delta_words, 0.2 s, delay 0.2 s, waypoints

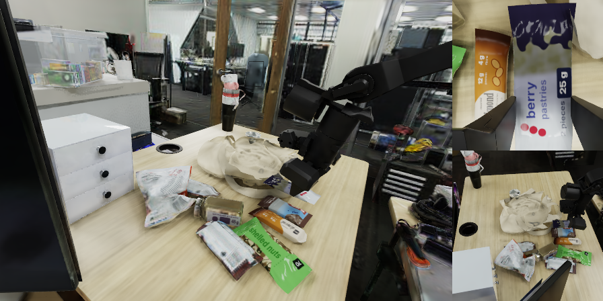R 187 263 435, -19 97 16, 64 0 77, 39. Camera 343, 4 39 92, 100 -10 0

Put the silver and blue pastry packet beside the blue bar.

R left 4 down 44 away 3 tipaway 0 close 2
